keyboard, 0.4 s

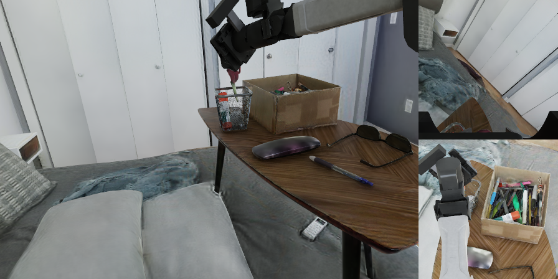R 50 110 801, -54 23 81, 59 -58 56, 45. Camera 304, -2 39 92, 100 6 0

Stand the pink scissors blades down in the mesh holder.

> d2 f22 w1 k1 j1 x6
